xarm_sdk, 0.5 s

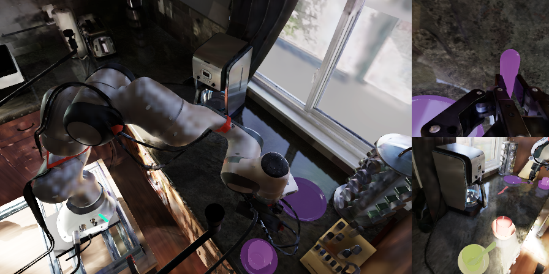R 496 -401 59, 13 5 -99, -41 91 -1, 18. Camera 107 -614 915, 37 54 -76, 82 -57 0
arm.set_servo_cartesian([496.3, -400.8, 58.9, -179.3, 8.1, -155.4])
arm.set_gripper_position(174)

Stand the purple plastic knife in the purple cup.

arm.set_servo_cartesian([433.8, -458.0, 161.0, -180.3, -15.0, -152.3])
arm.set_gripper_position(0)
